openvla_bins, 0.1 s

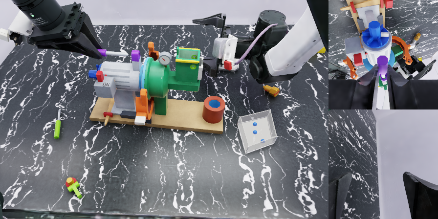R 84 -191 676, -98 -14 14, 6 -88 -47, 90. L -148 -122 515, 29 48 82, 14 -88 46, 14. Camera 483, -2 -67 -74

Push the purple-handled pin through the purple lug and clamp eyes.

128 128 128 128 128 128 254 128 128 128 128 128 128 0
